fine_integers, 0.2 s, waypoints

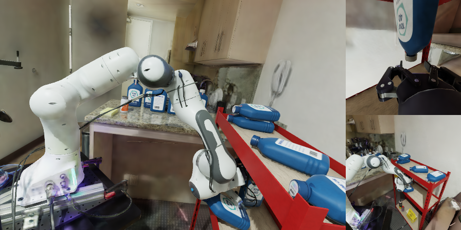R 615 -544 -34, 91 -38 16, 37 93 9, 73. Camera -196 -661 342, 75 61 -27, 66 -74 15
61483,-54388,-3364,3365,13735,-2524,7290

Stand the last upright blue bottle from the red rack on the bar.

62323,-55422,-4234,3694,13878,-2676,7296
